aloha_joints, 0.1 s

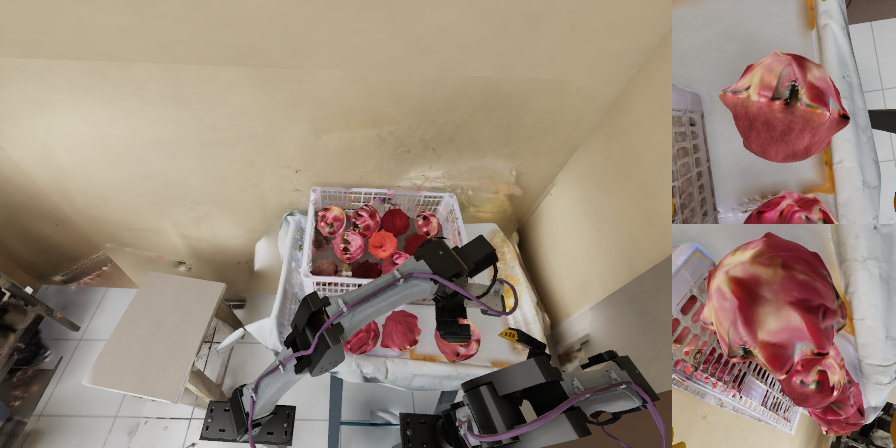R joints -75 77 52 -89 -40 21, 135 -324 148, 54 46 -70, -84 37 -40, 92. L joints -61 128 134 -73 14 33, 215 -234 200, -2 -44 -90, -99 11 -3, 93. Camera -93 40 885, 62 2 -78, 5 -100 2
[-1.061, 2.235, 2.341, -1.279, 0.240, 0.582, 1.00, -1.312, 1.340, 0.909, -1.554, -0.697, 0.367, 0.99]

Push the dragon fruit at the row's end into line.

[-1.059, 2.231, 2.332, -1.332, 0.229, 0.578, 1.00, -1.312, 1.342, 0.911, -1.532, -0.693, 0.379, 1.00]
